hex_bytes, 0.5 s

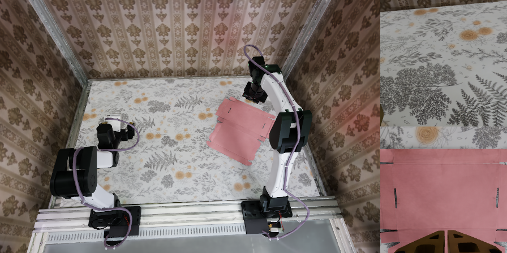R 305 781 621, 15 96 25, 87 0 -49, 0. L -321 850 525, -6 41 91, 100 6 3, 93. Camera 935, 1 86 52, 100 -1 0

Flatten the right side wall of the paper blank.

7BB97291C7F67207F9FFF800800800800800800006
